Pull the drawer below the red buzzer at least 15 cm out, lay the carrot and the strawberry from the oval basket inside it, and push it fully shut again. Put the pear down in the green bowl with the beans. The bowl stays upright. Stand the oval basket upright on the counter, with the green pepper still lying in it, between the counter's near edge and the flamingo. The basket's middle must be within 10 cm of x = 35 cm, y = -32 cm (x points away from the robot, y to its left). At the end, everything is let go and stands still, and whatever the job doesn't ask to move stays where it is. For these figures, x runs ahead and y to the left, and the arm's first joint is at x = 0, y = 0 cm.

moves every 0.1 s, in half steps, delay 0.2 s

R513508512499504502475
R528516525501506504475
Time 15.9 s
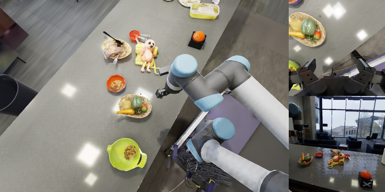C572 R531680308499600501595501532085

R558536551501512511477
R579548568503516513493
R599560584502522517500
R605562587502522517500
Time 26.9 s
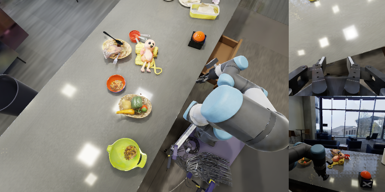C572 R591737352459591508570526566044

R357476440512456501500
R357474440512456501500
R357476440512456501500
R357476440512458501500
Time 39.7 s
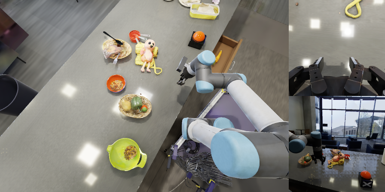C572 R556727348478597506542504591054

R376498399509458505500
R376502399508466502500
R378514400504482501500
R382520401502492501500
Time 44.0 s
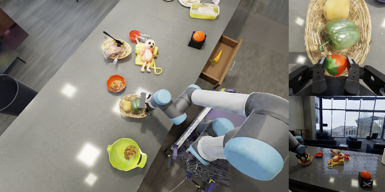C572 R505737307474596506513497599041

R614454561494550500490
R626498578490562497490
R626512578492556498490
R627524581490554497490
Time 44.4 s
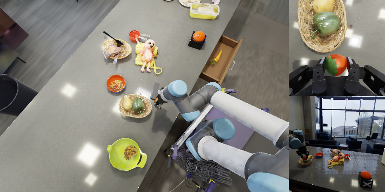C572 R522727315476597508532500595041

R625524580492554498490
R625524580490554497490
R626526578492554498490
R628526579492554498490
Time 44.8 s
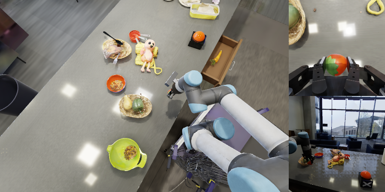C572 R545731330481598511563504578041

R626526578493554496490
R625526580490554497490
R625524580490554497490
R627524581490556497490
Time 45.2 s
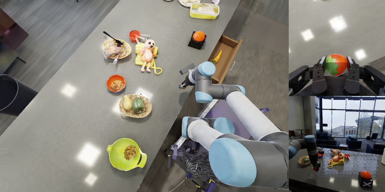C572 R569736345487598511586506551041

R627524581493554496490
R626524583493554496490
R626524583493554496490
R626524583490556497490
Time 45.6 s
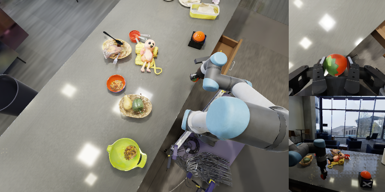C572 R592741359492599509598506519041

R626524583492554498490
R626526583492554498490
R627526581493554496490
R620548575490558497490
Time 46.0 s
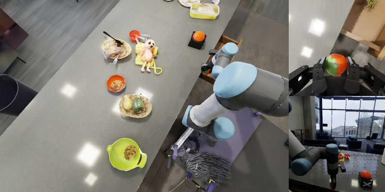C572 R615745375496600505599505484041

R611568570490562497490
R581604552492540498490
R558624539497518497490
R526630518
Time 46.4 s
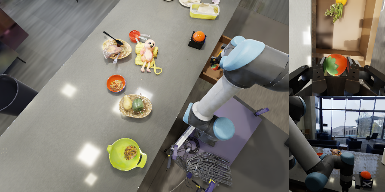C572 R636756388499600501587501450041

R514620510
R504592501
R502574501
R502550501
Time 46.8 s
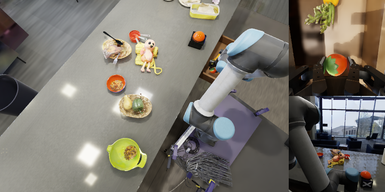C572 R641778391500600500585500447041

R501542502
R501522502502500501519
R501510502502500501519
R501500502500500500519
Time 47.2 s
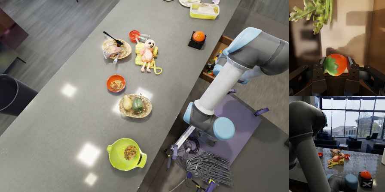C572 R642788391500600500585500447041

R499500502500500500512
hold
hold
hold
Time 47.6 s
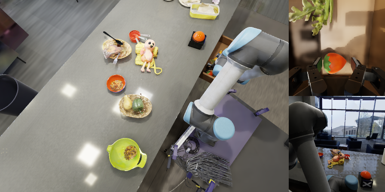C572 R642788391500600500585500447060

hold
R500480500
R500460500
R502418501
R504390501
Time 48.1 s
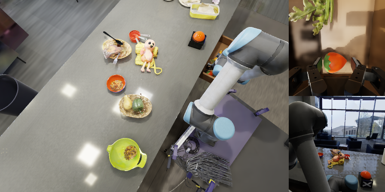C572 R642787391500600500585500447060

R545382504505500505500
R583398508507500512500
R627440512512500518500
R641472516514500518500
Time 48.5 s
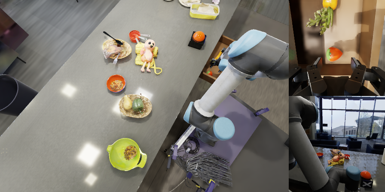C572 R646769392497600501585503447060

R651494515515500521500
R650496515515500521500
R650496513513498522500
R650498515513500520500
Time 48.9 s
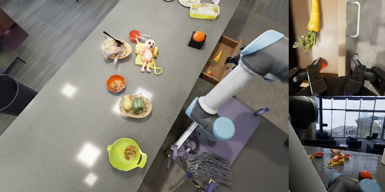C572 R671764394485598509583518448060

R639524516514500523500
R628552517516500523500
R574598516513498520500
R529626516510500517500
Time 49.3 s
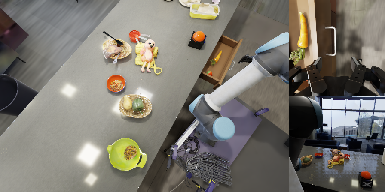C572 R698766397471594518580534450060

R490628512507500512500
R489608509506500510500
R490574506505500505500
R495552505
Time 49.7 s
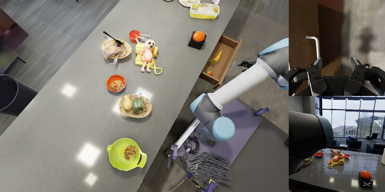C572 R703787400462589523576545453060

R499522504
R501508502
hold
hold
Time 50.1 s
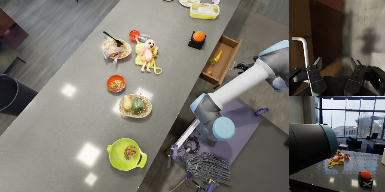C572 R702795400460588524575547453060

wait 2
R487500511
R472500519
R450500532
R438500537
R416498549
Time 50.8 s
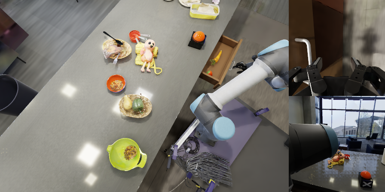C572 R699795403460588525575547453060

R403496558
R393494566
R393496566
R395494564
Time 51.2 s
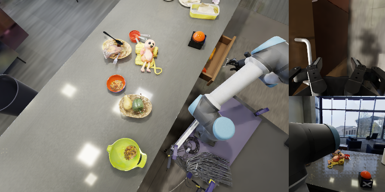C572 R684796411460588525575547453060

R397494565
R410496554
R425498546
R450498530
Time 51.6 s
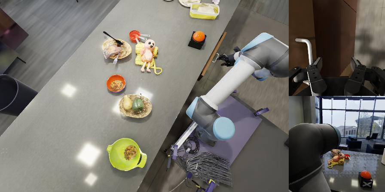C572 R666795423460588525575547453060

R463500521
R476500512
R478500511
R488500507
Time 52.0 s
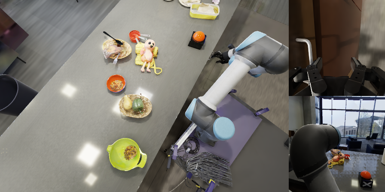C572 R657795429460588525575547453060

R493502504
R500500500
R500500500
R504498495
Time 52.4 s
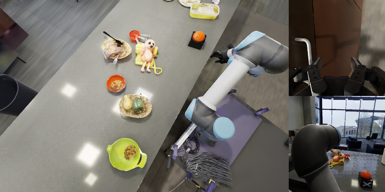C572 R656795429460588525575547453060

hold
hold
hold
hold
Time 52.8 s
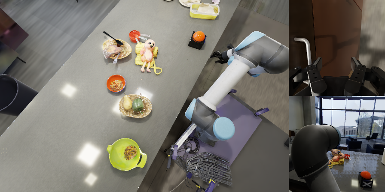C572 R656796429460588525575547453060

R507480496
R515462492
R532424482
R544400475
R555374467
R557366466
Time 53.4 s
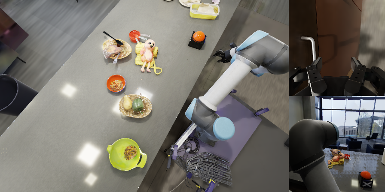C572 R659787427460588524575547453060

R545360458
R530358452
R480376438501490496500
R441392430502480494500
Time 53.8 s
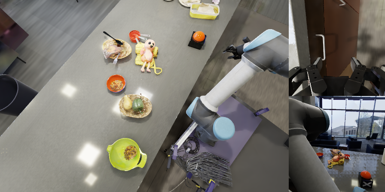C572 R669760419460588524575547453060

R398430426500474494505
R380452431500474494505
R365472433500476494505
R362474435502476494500
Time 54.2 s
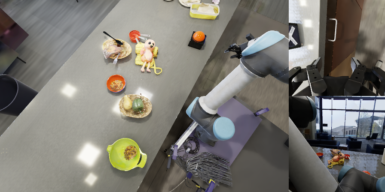C572 R654745406459589519582545464065

R364478435502476494500
R364478437502474494500
R364478437502474492500
R364478437502476492500
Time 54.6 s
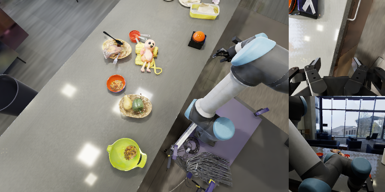C572 R628741394460591514588542477066

R364478435502476494500
R364478435502476494500
R362478435502476494500
R362480435500476494500
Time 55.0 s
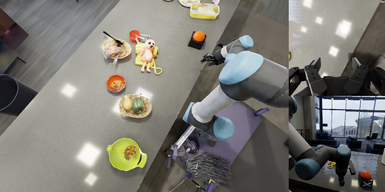C572 R606737384461592509591539490066

R364480435500476494500
R364480435500476494500
R364480435502476494500
R362480435502476494500
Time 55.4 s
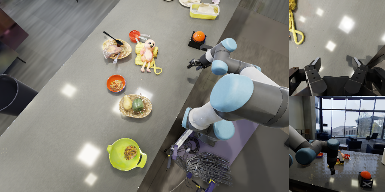C572 R581733372464593503593536504066

R363480433502476494500
R363480433502476494500
R364480435502476494500
R364480435502476494500
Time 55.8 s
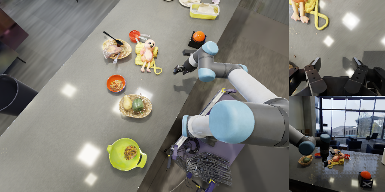C572 R556730360467594499592533519066

R364480437502476494500
R364482437502476494500
R364488437502476494500
R364492437502476494500
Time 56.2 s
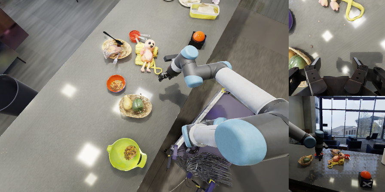C572 R530726348470595495589530534066

R364502437502482494500
R361508439501486496500
R364518437501494498500
R365522440
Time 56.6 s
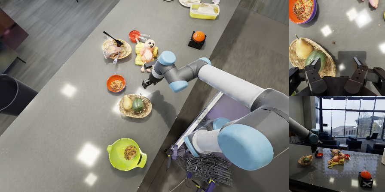C572 R505725337475596492585527546066

R384526447
R400528456
R432522469
R452516478
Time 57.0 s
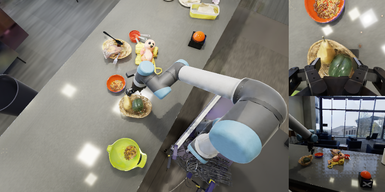C572 R482729326475596491584526547066

R477508492
R490504497
hold
hold
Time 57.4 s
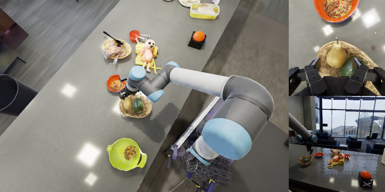C572 R474731322475596491584526547066

hold
R493514504500508494494
R486528506499518487494
R481548503498518485495
R482558499499514489500
R486556498499506496500
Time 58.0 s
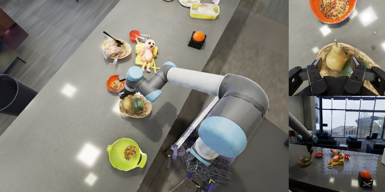C572 R473734323479597492588522542060

R490546499
R494536498
R495532495
R497522495500500500460
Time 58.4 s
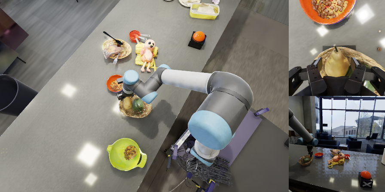C572 R470743323482598493590520538060

R499512496500500500460
R501506498498500499460
R502506499499500498460
R502506499499500498460
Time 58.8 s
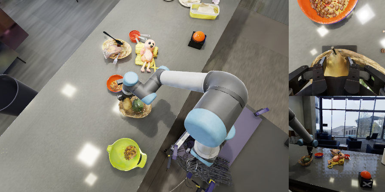C572 R469746323481598493590520538041

R502504499500500500460
R502504499500500500460
R502504499
R502504499
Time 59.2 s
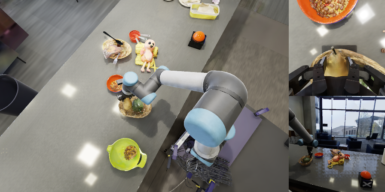C572 R469746323481598493590520538041

R502504499
R502504499
R502504499
R506484500
R510464501
R517420505
R520390510
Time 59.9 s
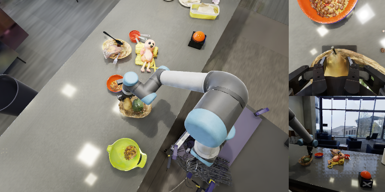C572 R470744322482598493590520538041

R522362496
R522356479
R511392424
R499432384
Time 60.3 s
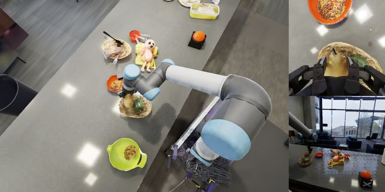C572 R474726322482598492591519538041

R490476350
R488488349
R486498347
R486496347
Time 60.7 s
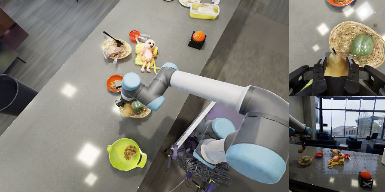C572 R474714301482598493590519538041

R486498347
R486498347
R486504347
R486510349
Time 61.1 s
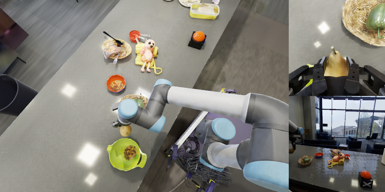C572 R471714273482598493590519538041

R489556376
R491596406
R494620453
R497612481
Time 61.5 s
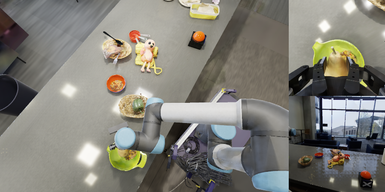C572 R469720248482598493590520538041

R500590500
R502570501
R502548501
R502542501
